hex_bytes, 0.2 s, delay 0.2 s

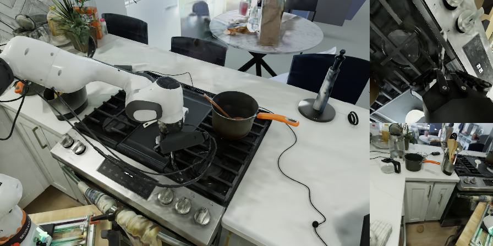R -49 756 636, 0 100 -1, -93 0 -36, 13. Camera 820, 0 67 74, 100 0 0

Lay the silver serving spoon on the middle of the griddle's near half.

7BD80B77A7FE8026B7FFF
